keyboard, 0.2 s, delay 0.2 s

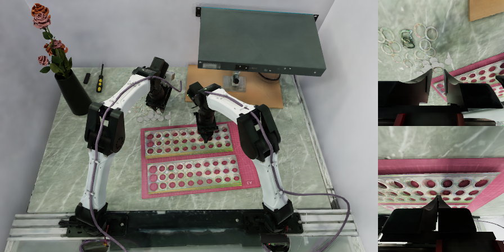R 83 927 502, 0 100 -2, 99 0 11, 0. L -112 894 629, 13 94 32, 94 -2 -34, 31. Camera 949, 1 85 52, 100 -1 0

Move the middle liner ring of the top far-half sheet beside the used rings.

L> d2 f11 w10 i1 x11
